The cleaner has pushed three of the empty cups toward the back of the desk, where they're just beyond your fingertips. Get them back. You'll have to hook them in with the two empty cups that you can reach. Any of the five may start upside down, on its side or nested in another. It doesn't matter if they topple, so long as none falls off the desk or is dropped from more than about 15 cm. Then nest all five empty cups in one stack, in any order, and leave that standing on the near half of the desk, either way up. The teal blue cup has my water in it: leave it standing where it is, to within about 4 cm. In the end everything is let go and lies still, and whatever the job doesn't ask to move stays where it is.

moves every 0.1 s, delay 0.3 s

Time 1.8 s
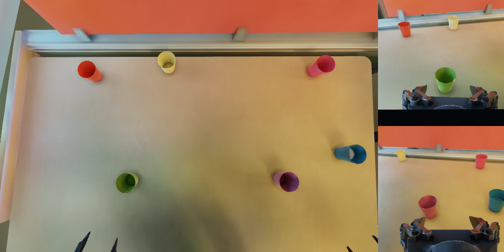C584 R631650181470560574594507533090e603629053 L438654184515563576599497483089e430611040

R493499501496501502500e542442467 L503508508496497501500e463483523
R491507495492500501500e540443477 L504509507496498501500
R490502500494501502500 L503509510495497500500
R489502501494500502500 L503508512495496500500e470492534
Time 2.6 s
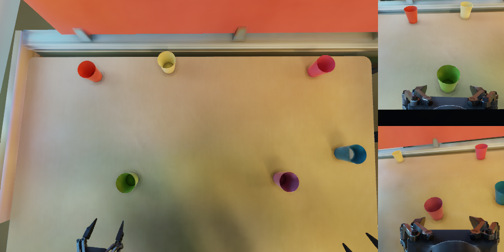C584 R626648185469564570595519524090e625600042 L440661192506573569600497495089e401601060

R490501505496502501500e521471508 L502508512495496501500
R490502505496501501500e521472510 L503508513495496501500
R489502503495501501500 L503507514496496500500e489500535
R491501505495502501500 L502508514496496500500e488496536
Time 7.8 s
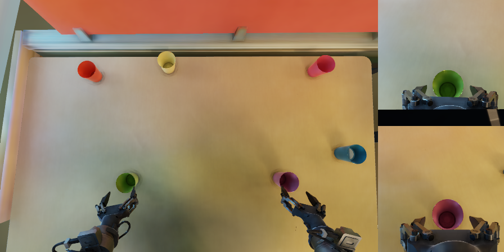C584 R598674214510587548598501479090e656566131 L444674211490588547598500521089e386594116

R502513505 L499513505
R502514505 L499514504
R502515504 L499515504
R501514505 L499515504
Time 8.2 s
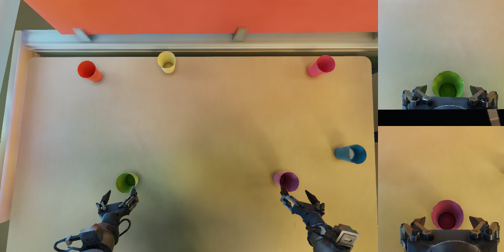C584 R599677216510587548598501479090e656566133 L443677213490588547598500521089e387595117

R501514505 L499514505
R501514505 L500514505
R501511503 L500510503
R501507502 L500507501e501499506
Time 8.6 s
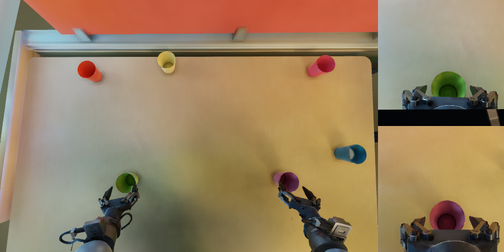C584 R600682218510587548598501479090e654568136 L443682215490588547598500521089e388597118

R500505502 L500506502e501498506
R500503501500500499460 L499503502500499501460
R500501500500500499460 L499501501500499501460
R499500500500500500460 L502500500500500500460
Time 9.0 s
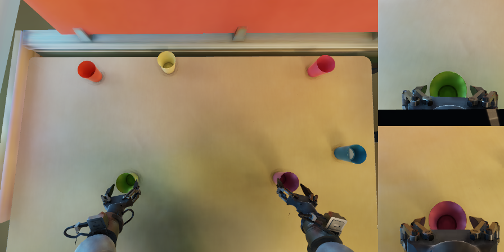C584 R600685219510587548598501479090e654569138 L443685216491588547598500521089e389598119

R500501500500500500460 L501500500500500500460
R500501500500500500460 L501500500500500500460
R500500500500500500460 L501500500500500500460
R500495500 L501495500
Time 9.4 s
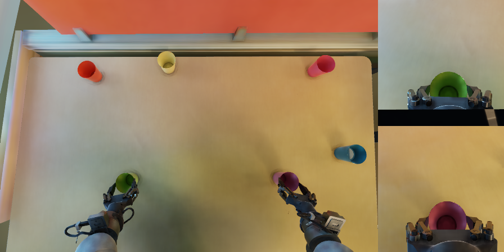C584 R600685219511587548598500478076e653569138 L442685216489588547598500522075e389598120

R500490500 L501490500
R500485500 L500485501
R500483501 L499483501
R500482502 L500483501
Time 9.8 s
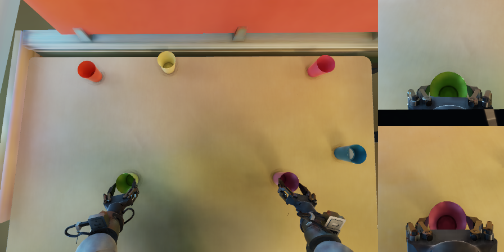C584 R600684219511588547598500479076e653568138 L443684216490588546598500522075e389598120

R500482502 L500483501
R500487502 L500488502
R500488501 L499489502
R501487501 L499488500e496489502
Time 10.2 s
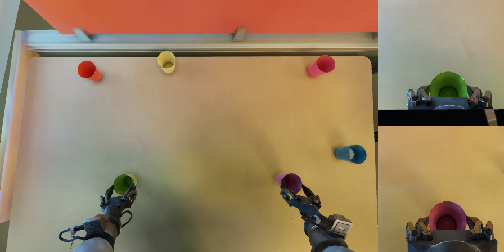C584 R600678219511588547598500479076e654567136 L443678216490588546598500522075e388596120

R500490502 L499491501e497490502
R501495502 L500496501
R500497500
R500498500
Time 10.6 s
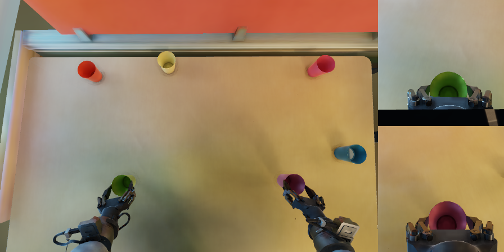C584 R600675219511587547598500479076e655566134 L442674217489588547598500522075e387594120

R500498500
R501498501
R500498501
hold
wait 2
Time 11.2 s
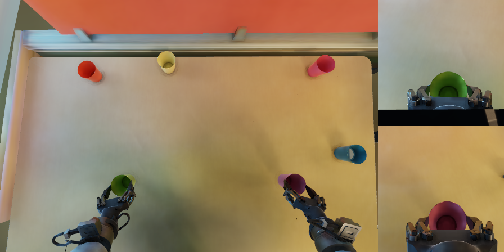C584 R600674219511587548598500478076e655566134 L442674216489588547598500522075e387593120

R503499505 L498499505
R505498511 L495498510
R506497514 L494497513
R505496515502500500490 L494497513502499500490
R505497515 L494497513
R506497515501500499490 L493498514
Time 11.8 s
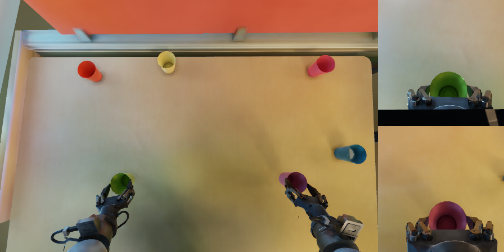C584 R602674222511587547598500478076e655566134 L441673219489588547598501521075e387593121

R506497515501501499490 L493497515501499500490
R505497515 L493497514e500495507
R505497515502500500490 L493497514502500501490e500494507
R505497516 L492497514
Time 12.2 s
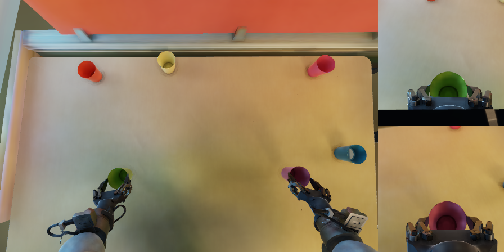C584 R604672227512586549597500478076e655565135 L439672224489587548598500522075e388593123

R505498512 L493499510
R505497513 L495498511501499500490
R505497514501500500490 L494498512
R506496515502501499490 L493497514
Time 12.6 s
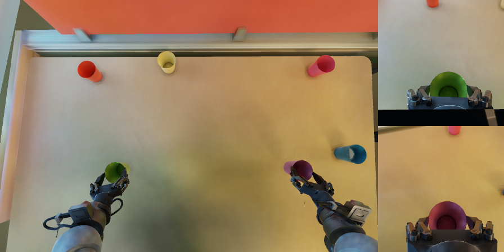C584 R606671232512586550597500477076e654565137 L437671229488586549598501522075e388593125

R505497515 L492496515502499500490
R505497516 L493496515e500494507
R505497516502500500490 L494497514e500493509
R506497515 L492497514501499501490
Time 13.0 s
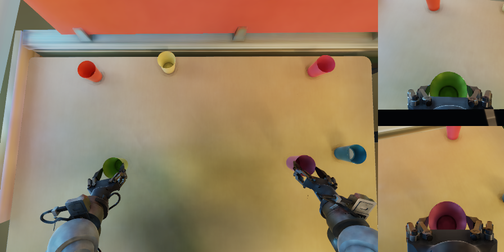C584 R608670237513585551597500476076e653565138 L435670234488585551597500523075e389593127

R506497514 L492498513
R504498510 L495500508
R503497511501500500490 L494499509501499500490
R504498513501500499490 L495498512
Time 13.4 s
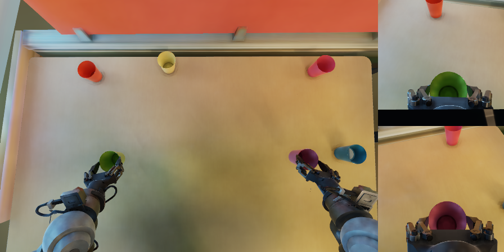C584 R610669243513584552597500476076e653565140 L433669239487585552597500523075e389592130

R505497515502501499490 L494497514502500501490e501493508
R504497515 L493496515e500491508
R505497515 L491497513
R506497515501500500490 L491497514501499500490
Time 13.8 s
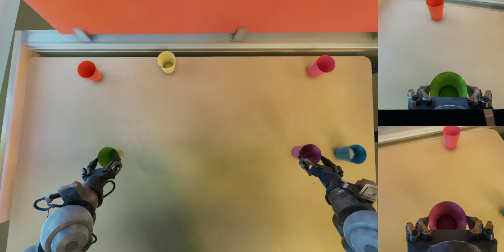C584 R612668247514583554597500475076e652565142 L431668244487584553597500524075e390592132

R505497516 L493498514
R505497515502500499490 L493498513501499501490
R503498511 L495497510
R503498510 L495497509e500492506
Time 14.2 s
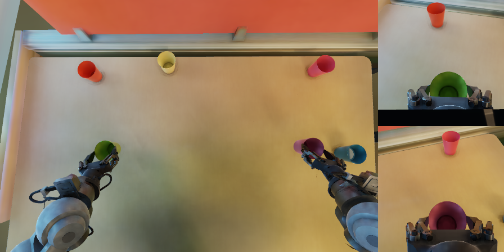C584 R614667253514583555597500475076e651564144 L429667248487583554597500524075e391590135

R504498512 L493497512502499500490e500490507
R505497515501500500490 L491497514
R505497516 L491499512
R506497515502500500490 L493497513501499501490
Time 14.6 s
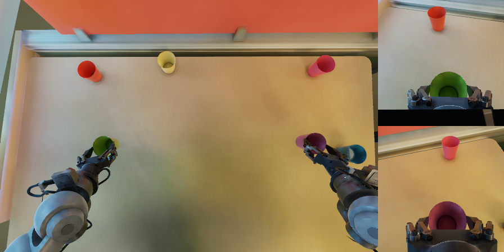C584 R616666257515582556597500475076e650564146 L427666253486582555597500525075e391589137

R506497515 L493497514
R506497514501501499490 L493497514
R505498515 L492497514502499500490e502492508
R502499510 L494498509e500490506
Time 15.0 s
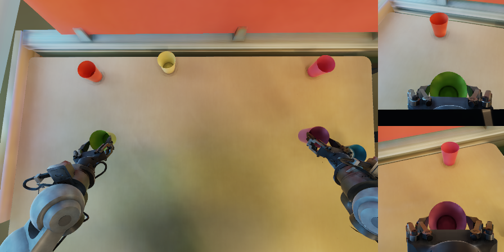C584 R619665263515581557597501475076e648564148 L425665258485581556597501525075e392588140

R503499510501500500490 L493499508
R504499511 L492498511
R505498514 L492497514501499501490
R505498514501500499490 L492497513
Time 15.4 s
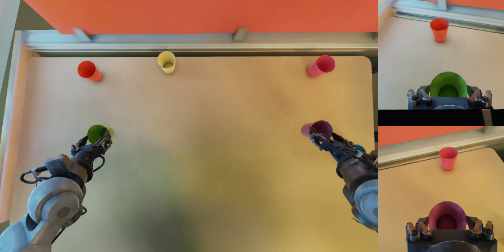C584 R620664267516580558597500474076e647564150 L423664262485581557597500526075e393586143

R505498514 L493498513501500500490
R505499514501500500490 L492497514502500500490e502491508
R505499515502500500490 L492498513e503490509
R505499514 L492497513501499501490
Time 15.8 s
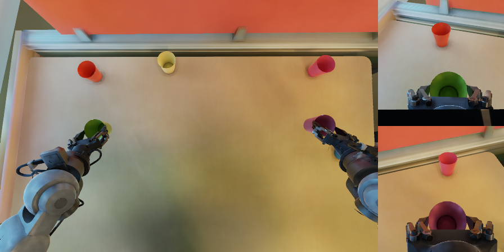C584 R623662272516579559596500474076e646564152 L421663267484580558597500526075e395586145

R503500509 L495499509
R503499510501501499490 L495499509
R504499512 L493498511501499501490
R505499513 L492497513
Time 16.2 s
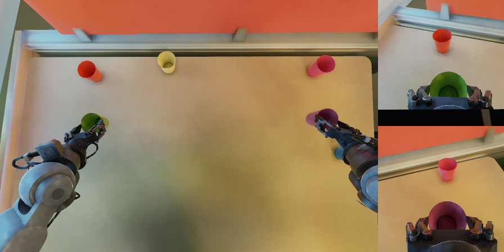C584 R625661277516578560596501473076e644565154 L419662272483579560596500527075e396584148

R505499514 L493498513e504491509
R505499514501500500490 L492497513501500500490e504489509
R504499514 L490496514
R505499514501500499490 L491498513501499501490
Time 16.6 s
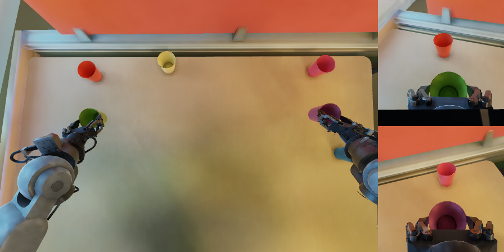C584 R627660282517577561596500472076e642565157 L417661276483578560596500527075e397583151

R505498514 L492498513
R502500509 L495499508
R503500509501500500490 L493498509501499501490
R504500511 L494498511e504492507
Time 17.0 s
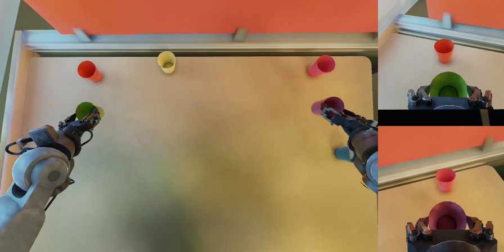C584 R629659288518576562596500472076e640565159 L414660282483577561596500527075e399581154

R505499512501501499490 L494497512502499500490e504490508
R504499512 L491497511
R502500511 L492499508
R503499510501500500490 L494498508
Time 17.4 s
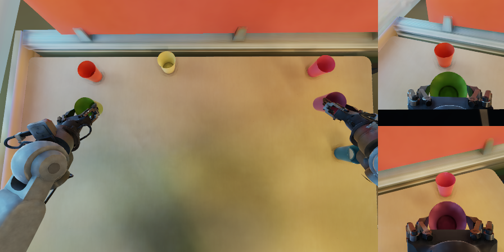C584 R631658292518575563596500471076e638565162 L413658286482576562596500528075e401580157

R502499509 L495498508
R502501507 L495499507501500501490
R502501507 L495499506
R502501506 L495499506e503491505
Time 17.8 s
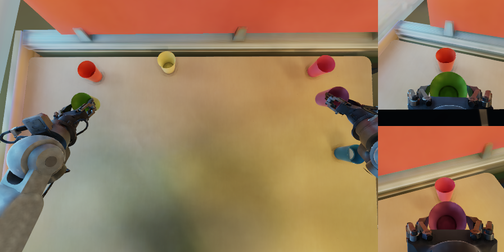C584 R632657296519575564596501471076e636566164 L411658289481576563596500528075e403578159

R502500506501500499490 L496499506e503490506
R501500505 L495498505
R500501504 L496500503501499500490
R500501504 L497500503
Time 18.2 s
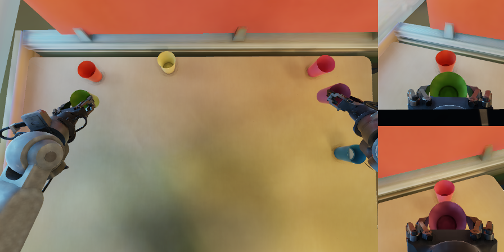C584 R633657298519574564596500471076e634566165 L410657292481575563596501528075e404577161

R500501504 L497500503
R501501505 L497500504
R501501505 L497500505e504493505
R501501505 L497499505e504492505
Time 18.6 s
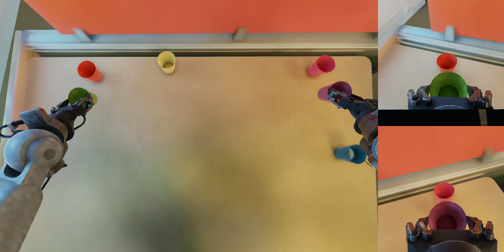C584 R634656300519574565596500471076e633566166 L409657293481575564596500529075e405576162

R500501505 L495498505
R501501505501500500490 L496499504
R501501505 L496499504501499501490
R501502503 L497499503
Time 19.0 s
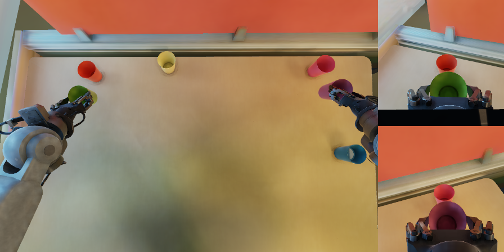C584 R635656301519574565596500471076e632567167 L408657295481575564596500529075e406574164

R499501502 L498501501
R499502500 L498501500e501495501
R499502500 L498501500e500495501
Re498496502 L498500501
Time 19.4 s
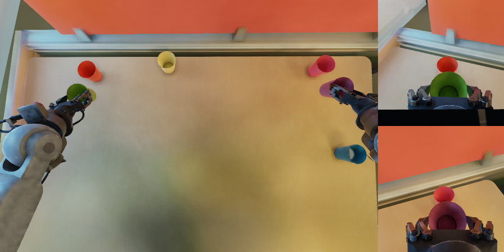C584 R635656303520573565596501471076e632567168 L408656296480574564596500529075e407574165

hold
hold
R500498501
hold
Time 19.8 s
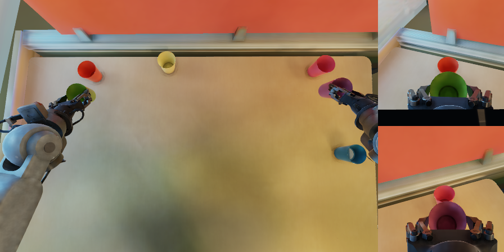C584 R635657302519574565596501471076e631567168 L407656296480574564596501530075e407573165

hold
hold
hold
hold
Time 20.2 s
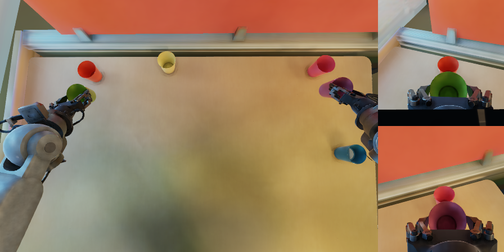C584 R635656303519573565596501471076e631566168 L407657296480574564596501529075e407573165

hold
L498501508503500500490
L495502517506500501490
L491507524509500503490
L488509530511500504490
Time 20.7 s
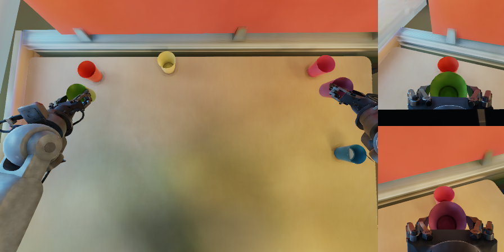C584 R635656303520573565596501471076e631566168 L407656298480572566596500529075e409574166

L490509520507500503490
L488508521508499504490
L486506529511499504490
L490510520507499503490
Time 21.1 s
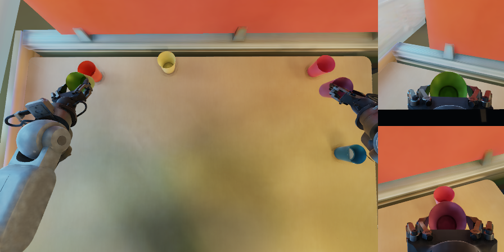C584 R635656303520573565596501471076e631566168 L405658308478562575596500528075e415579170

L486507514506498503490
L486503517507499503490
L493513509504500502490
L491517500502498502490
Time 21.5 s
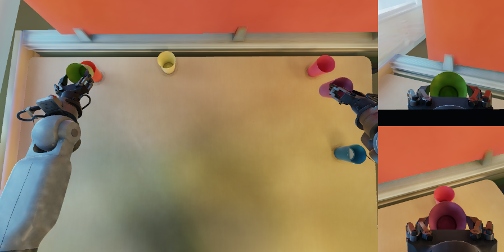C584 R635656303519573565596501471076e631566168 L402659318475551583596500529075e425586175

L491518495
L497517496501499501490
L499516494
L498518491499500500490e498510495
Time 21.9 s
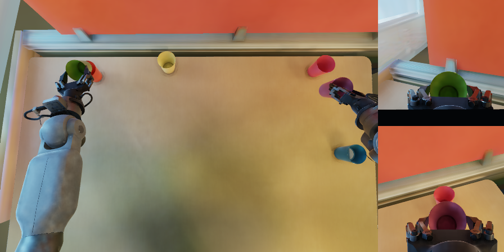C584 R635656303519573565596501471076e631566168 L401665320474546585596501529075e434593178

L499519491
L502520491499499498490
L502519491498499499490
L502518491
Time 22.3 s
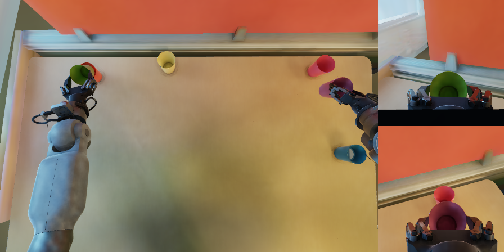C584 R635656303519573565596501471076e631566168 L401671318474546585596501529075e437597177

L501510494495500498490
L501503496492500497490
L499492498490500497490
L501493495488500497490
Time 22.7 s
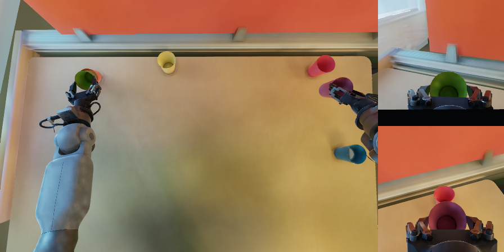C584 R635656303519573565596501471076e631566168 L402678315475550583596501529075e437598177

L501493490487500497490
L502493487486500496490
L504494483485500496490
L506494481486500496490
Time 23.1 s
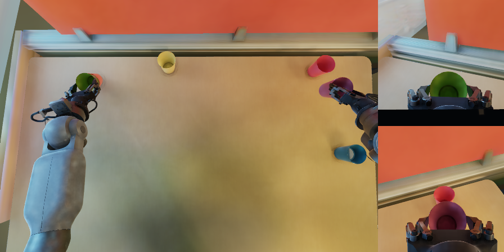C584 R635656303519573565596501471076e631566168 L403675312478565573596501529075e436593178

L507496475486500496490
L507497470486500496490
L512498469489501496490
L514499468492501497490
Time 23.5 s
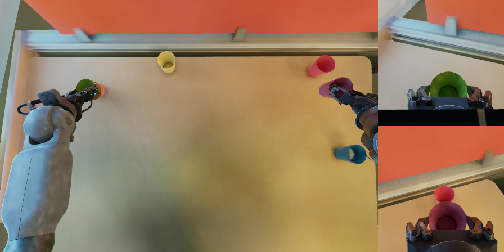C584 R635656303519573565596501471076e631566168 L404674303482581556596501529075e431586178

L511501474494501499490
L514501474497504500490
L517501470499506500490
L517501466499506500490
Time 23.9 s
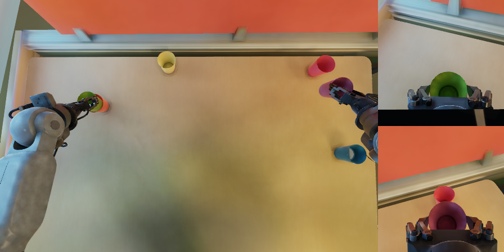C584 R635656303519573565596501471076e631566168 L408673292485588546595500530075e418579173

L526500469500507499490
L529499470500507499490e479485483
L527500470500506499490e483484486
L527500472499506500490
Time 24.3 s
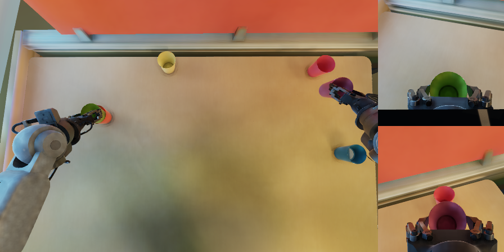C584 R635656303519573565596501471076e631566168 L414673280488588546597501523075e407575165

L528502472499506500490
L530501474500506500490
L529501474500506500490
L530500475500506500490
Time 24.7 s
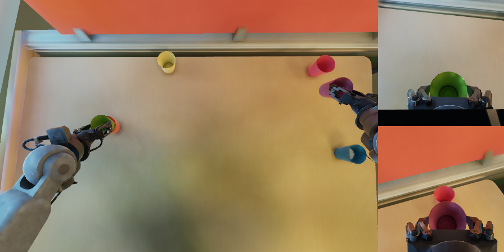C584 R635656303519573565596501471076e631566168 L424673269492588547599500516075e401571159

L530500476500506500490
L531500477499506500490e497493498
L531500478499506500490e499493500
L531499479500506500490
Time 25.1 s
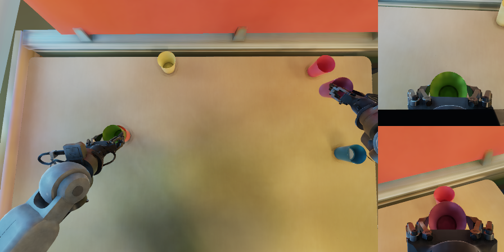C584 R635656303519573565596501471076e631566168 L436673260496588548600500508075e398570155

L532501479500506500490
L532501479500506500490
L532501480500506500490
L534501480499506500490
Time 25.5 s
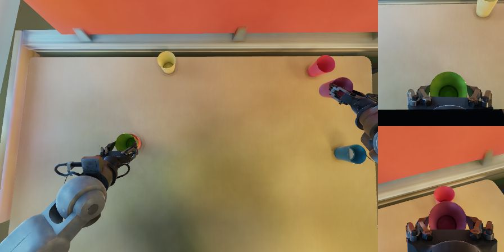C584 R635656303519573565596501471076e631566168 L448673252499588548600500501075e398569155

L534501480499506500490
L534501481500506500490
L533502481500506500490
L534502481500506500490
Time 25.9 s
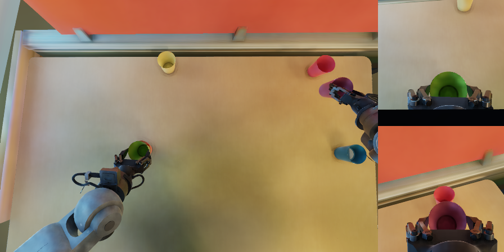C584 R635656303519573565596501471076e631566168 L461672246503588548600500493075e399569156

L533501481499505500490
L534501482499506500490
L535500483500506500490
L534500484500506500490
